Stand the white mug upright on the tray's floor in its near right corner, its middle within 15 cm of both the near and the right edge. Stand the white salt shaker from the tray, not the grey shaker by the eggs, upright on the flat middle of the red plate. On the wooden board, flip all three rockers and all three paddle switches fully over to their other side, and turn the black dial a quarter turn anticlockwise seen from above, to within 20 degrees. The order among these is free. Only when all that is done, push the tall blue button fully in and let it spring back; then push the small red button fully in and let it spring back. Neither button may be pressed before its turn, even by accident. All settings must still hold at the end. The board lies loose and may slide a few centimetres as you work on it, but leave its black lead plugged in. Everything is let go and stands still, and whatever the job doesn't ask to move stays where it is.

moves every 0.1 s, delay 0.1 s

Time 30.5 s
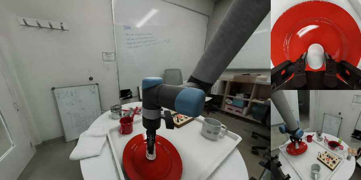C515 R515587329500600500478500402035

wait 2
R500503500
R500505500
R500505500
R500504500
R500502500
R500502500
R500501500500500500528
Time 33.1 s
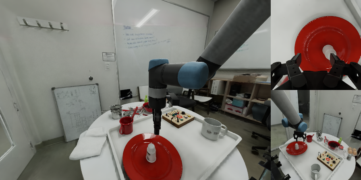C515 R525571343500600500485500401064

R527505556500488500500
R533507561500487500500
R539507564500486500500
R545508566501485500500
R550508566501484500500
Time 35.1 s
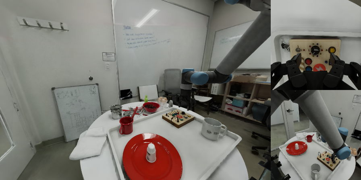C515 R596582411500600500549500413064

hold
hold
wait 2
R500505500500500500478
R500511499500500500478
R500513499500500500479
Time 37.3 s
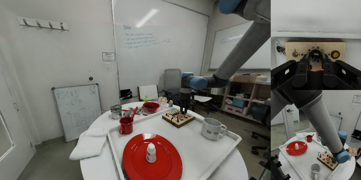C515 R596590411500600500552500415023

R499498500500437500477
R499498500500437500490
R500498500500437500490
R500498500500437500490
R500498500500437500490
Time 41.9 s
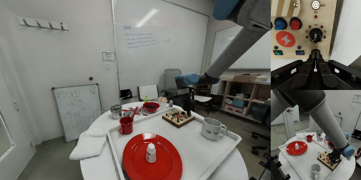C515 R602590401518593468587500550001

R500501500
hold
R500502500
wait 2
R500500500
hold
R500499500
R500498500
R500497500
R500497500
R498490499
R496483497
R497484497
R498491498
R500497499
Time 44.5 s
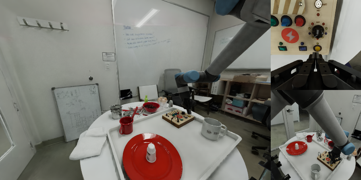C515 R601586400518593468587500550001

R466509475
R477506483
R493502495
R500500500
hold
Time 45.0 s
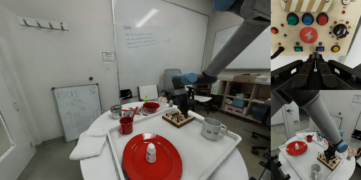C515 R592588393518593468587500550001

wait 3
R500502501
R500503501
R500504501
R500504501
R500504501
R500504501
R500503501
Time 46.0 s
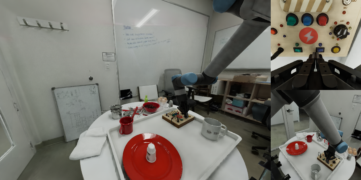C515 R592589393518593468587500550001

R500503501
R500503501
R500503501
R500503500
R500502501
hold
R500502500
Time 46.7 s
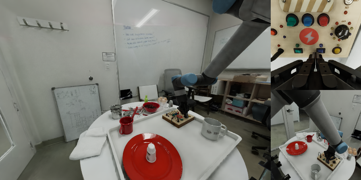C515 R592590393518593468587500550001

hold
R500502500
R500502500
R500503499
R500500500
hold
R500499499
hold
R498492499
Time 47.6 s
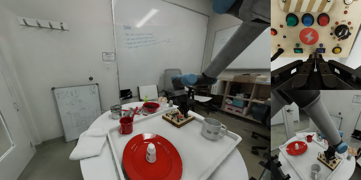C515 R592590393518593468587500550001

R496486497
R496487498
R497493498
R499498499
R499498499
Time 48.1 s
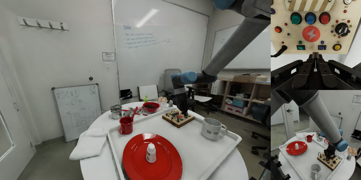C515 R591587393519593468587500550001

hold
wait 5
R494502496
R483506491
R478507488
R485506492
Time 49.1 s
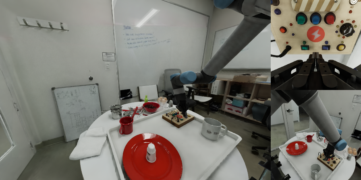C515 R586587391518593468587500550001

R496504496
R500502499
R501502499
R501502500
R501502500
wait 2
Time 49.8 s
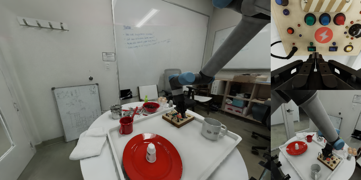C515 R585588390518593468587500550001

hold
R500502500
R500504500
R500505500
R500504500
R500503501
hold
R500502500
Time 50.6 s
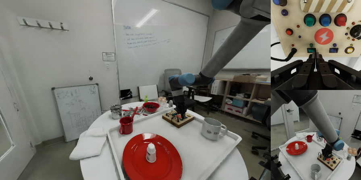C515 R585590390519593468587500550001

hold
hold
R500501500
hold
R500501500
R500501501
R500502501
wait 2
R500500500
hold
R500499500
hold
R501489503
R501479506
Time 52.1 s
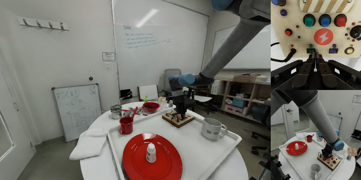C515 R585590390519593467587500550001

R501481506
R500489505
R500497503
R500497503
R500497503
R500497503
R500497503
R500498502
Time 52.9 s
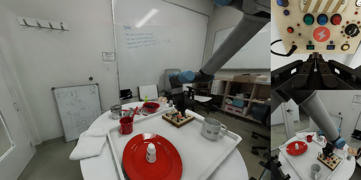C515 R586586391518593467587500550001

R500498501
hold
hold
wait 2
R501502511
R504505534
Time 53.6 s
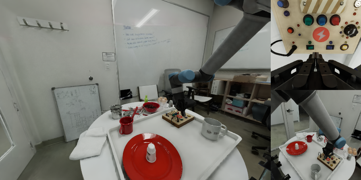C515 R586585392518593468587500550001

R506509555
R507509550
R504507527
R502504506
R500503499
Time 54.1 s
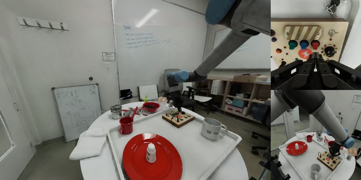C515 R588587408518593468587500550001

R500503499
R500503499
R500503499
R500502499
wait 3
R498501503
R496502506
R494501509
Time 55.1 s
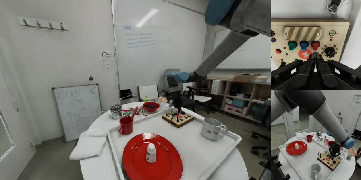C515 R587588409519593468587500550001

R493501510
R495500502
R497500494
R496500486
R494499486
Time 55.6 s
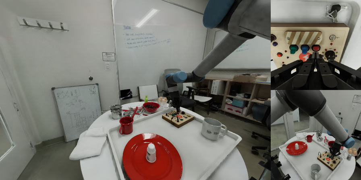C515 R586588409519593468587500550001

R489499487
R487498489
R486499495
R489499500
R491499506
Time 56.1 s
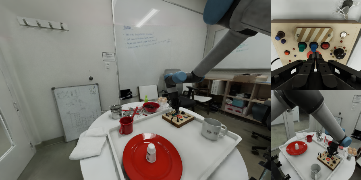C515 R581588406519593468587500550001

R492499509
R494499502
R497500493
R496500485
R494499485
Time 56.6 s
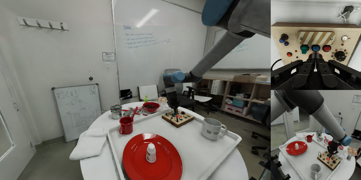C515 R580588406519593468587500550001

R489498487
R486499489
R486499495
R489499500
R491498506
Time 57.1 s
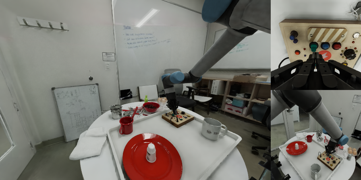C515 R575588403519593468587500550001

R492499509
R495494505
R498489500
R494480498506500504499
R488475500513500508499
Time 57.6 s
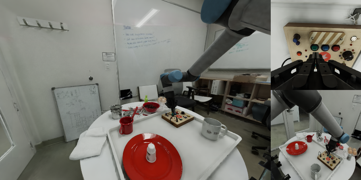C515 R574585405518593469587500550001

R483471501518500511499
R482471501518500511499
R488481500511500507499
R494490498505500503499
R499498498
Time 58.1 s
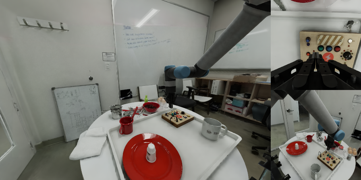C515 R568576406506599489587500550001

R500499498
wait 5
R495507501502501501499
R484522505506502503499
R474536507510504505499
R475535505509503505499
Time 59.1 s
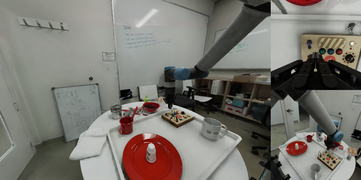C515 R563581408503600496588500548001

R486521501504502503499
R496508498
R500504498
R500503499
R500502500
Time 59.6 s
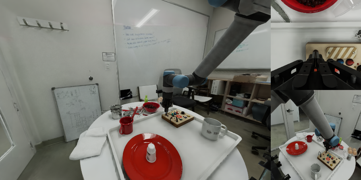C515 R560586408500600500589500547001

R500502500
hold
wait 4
R499501501
R499501501
R500502500
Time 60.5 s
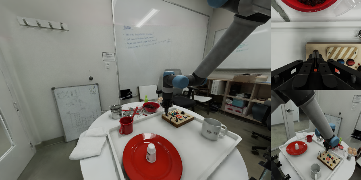C515 R560587408500600499589500546001

R500502500
R500502500
R500503499
R500502500
R500502500
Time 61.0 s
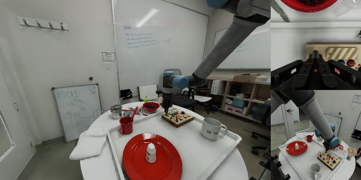C515 R560587408500600499589500546001

R500502500
hold
hold
R500501500
hold
R500502500
hold
hold
R500500500
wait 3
R501491498
R502483496
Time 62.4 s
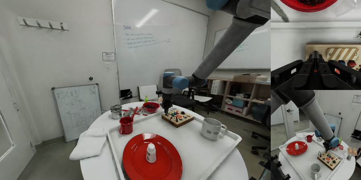C515 R560588408500600500589500546001

R502484496
R502493497
R501499498
R501499498
R501499498
R501499498
hold
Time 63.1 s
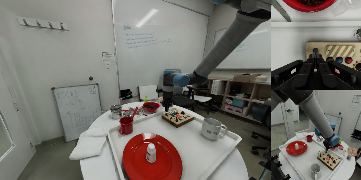C515 R560584407500600500589500546001

hold
R506506489
R517517468
R521521459
R514513472
R504503492
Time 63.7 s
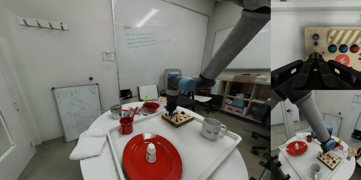C515 R566590396500600499589500547001

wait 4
R500500501
R500501501
R500502501
R500503501
R500504500
R500504500
R500504500
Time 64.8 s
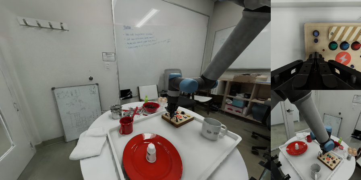C515 R566590396500600500589500547001

R500504500
R500504500
R500504500
R500504500
R500503501
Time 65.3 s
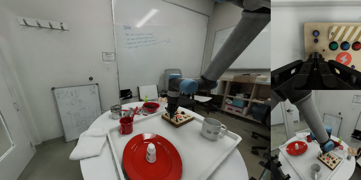C515 R566591396500600500589500547001

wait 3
R500501500
R500501500
hold
R500502500
hold
hold
R500500500
hold
R500499500
hold
R500491500
R500483500
R500466500500500500540
R500456500500500500540
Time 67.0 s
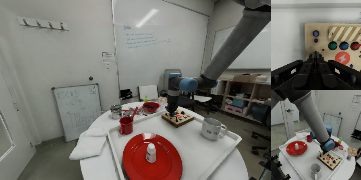C515 R566586397500600499589500547002

R503445492500500500540
R507443485500500500540
R513441473500500500540
R517443468500500500540
R512464475500500500531
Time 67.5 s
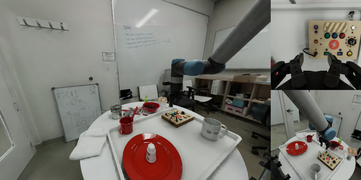C515 R569562390500600500589500546067

R506484488500500500518
R500500497500500500505
R500501497
R500501497
R500500498
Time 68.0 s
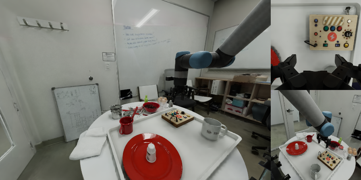C515 R571558387500600500589500546085

hold
hold
hold
hold
hold
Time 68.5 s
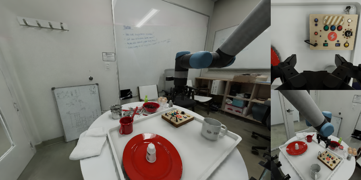C515 R571558387500600500589500546085

hold
hold
hold
hold
hold
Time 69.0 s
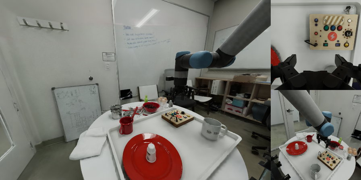C515 R571558387500600500589500546085

hold
hold
hold
hold
hold
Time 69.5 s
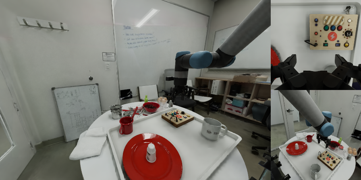C515 R571558387500600500589500546085

done
